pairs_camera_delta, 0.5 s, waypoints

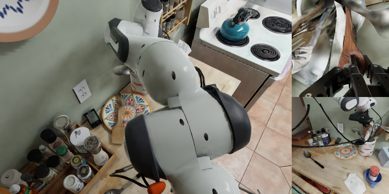R -73 -219 894, -26 21 94, -81 49 -33, 17. Camera 866, 0 -59 -81

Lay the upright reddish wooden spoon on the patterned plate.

position x=-9 y=+9 z=+0 rotation rx=-0.6 ry=-0.2 rz=-0.7 grip=-17
